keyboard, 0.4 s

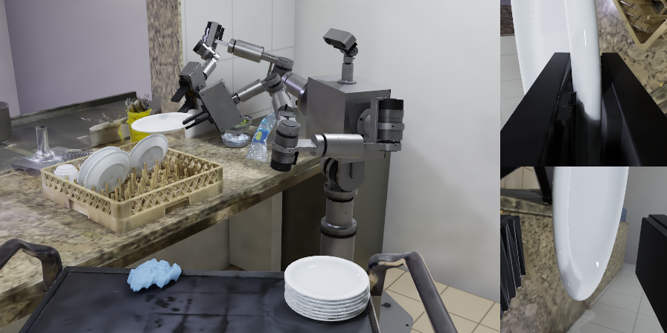R -236 458 1836, -36 39 -85, -16 -92 -36, 51. L -194 483 1723, -88 47 1, 47 88 2, 7. Camera 844, 0 34 94, 100 0 0

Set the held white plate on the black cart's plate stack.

L> d13 f66 s101 i5 q20 l9 x7
